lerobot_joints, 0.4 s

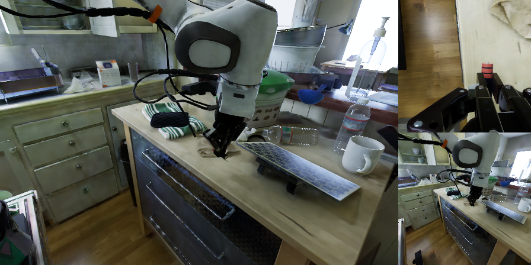R joints -3 9 -26 -116 19 120 54, 522 -216 89, 5 22 -98, 100 -6 4, 14. Camera 169 -529 389, 59 66 -46, 76 -65 2
{"j1.pos": -2.5, "j2.pos": 9.1, "j3.pos": -25.7, "j4.pos": -116.3, "j5.pos": 18.8, "j6.pos": 120.2, "j7.pos": 54.3, "grip.pos": 16}

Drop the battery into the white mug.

{"j1.pos": -2.3, "j2.pos": 6.4, "j3.pos": -26.1, "j4.pos": -116.2, "j5.pos": 15.4, "j6.pos": 116.4, "j7.pos": 57.6, "grip.pos": 0}
